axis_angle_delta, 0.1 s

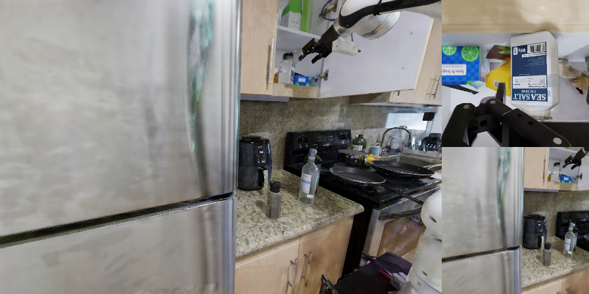R 566 -108 752, 89 -1 -45, 1 100 1, 88. Camera -61 617 484, 91 -37 -21, -38 -93 0

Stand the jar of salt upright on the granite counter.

position: 3.1 -0.1 5.1; rotation: -0.14 -0.92 -0.38 6.9
